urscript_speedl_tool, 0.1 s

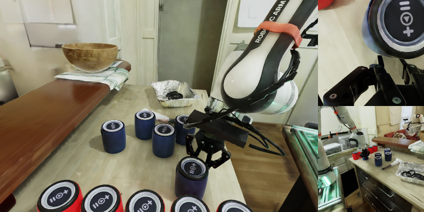R 129 395 373, -26 94 -20, -85 -12 52, 23. Camera 440, 2 45 89, 100 -4 0

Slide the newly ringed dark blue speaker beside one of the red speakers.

speedl(in_tool([0.030, -0.001, 0.007, 0.00, 0.00, 0.00]), a=5)
rq_move(189)
